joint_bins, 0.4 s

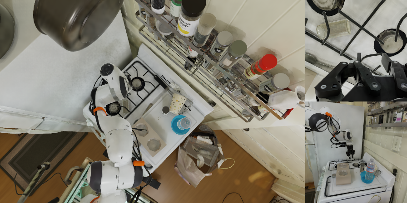R joints -4 37 38 -92 -37 114 114, 617 259 120, 4 -21 -98, 93 37 -4, 44. Camera 453 -11 1422, 13 8 -99, 52 -85 0

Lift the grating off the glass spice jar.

141 134 126 140 130 112 118 128
